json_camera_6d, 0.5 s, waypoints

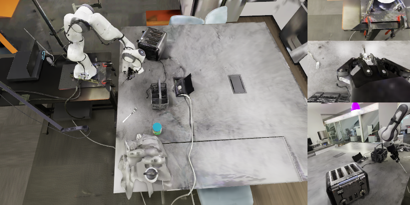R -244 -234 1606, -44 47 76, -5 -86 50, 36. Camera 1447, 0 -45 -89
{"arm": {"position": [-0.244, -0.234, 1.606], "rotation": [-0.895, -0.182, -0.408, -0.052, -0.865, 0.499], "gripper": 0.036}}

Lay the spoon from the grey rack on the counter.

{"arm": {"position": [-0.180, -0.196, 1.682], "rotation": [-0.899, -0.147, -0.413, -0.077, -0.874, 0.479], "gripper": 0.000}}
